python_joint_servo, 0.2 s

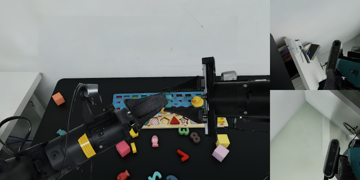R joints 25 73 -51 81 43 39, 260 -21 356, 31 89 -33, -76 2 -65, 28. L joints -30 78 -29 39 -58 -92, 253 9 355, 44 -89 11, -43 -10 90, 51. Camera 26 40 642, 68 2 -73, -3 -100 -5
right.servo_j([0.435, 1.282, -0.883, 1.411, 0.759, 0.678])
right.gripper.move(0.028)
left.servo_j([-0.515, 1.364, -0.514, 0.682, -1.007, -1.614])
left.gripper.move(0.051)

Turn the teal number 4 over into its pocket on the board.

right.gripper.move(0.000)
left.servo_j([-0.542, 1.378, -0.538, 0.655, -0.966, -1.593])
left.gripper.move(0.050)
